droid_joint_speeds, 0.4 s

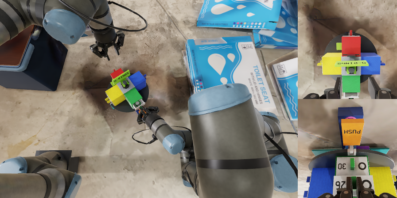R joints 2 -136 -139 38 48 -135, 291 33 153, 63 44 -64, -57 82 1, 9. L joints -108 -98 -98 -75 89 307, 464 153 403, 0 0 -100, 57 -82 0, 43. Camera 75 7 945, 33 -1 -94, -1 -100 1

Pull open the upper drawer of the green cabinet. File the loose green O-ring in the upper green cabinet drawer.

[-0.03, 0.00, 0.03, -0.01, 0.01, -0.03, 1.00, 0.00, 0.00, 0.00, 0.00, 0.00, 0.00, 0.51]
